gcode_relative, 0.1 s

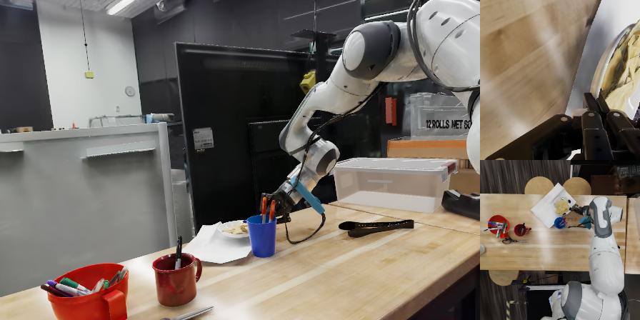R 687 -119 37, 31 70 -64, 28 58 77, 4. Camera -32 532 350, 77 -63 -11, -64 -77 -7

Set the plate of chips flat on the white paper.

G91 G1 X0.0 Y0.0 Z0.0 A0.0 B0.0 C0.0 S0.3
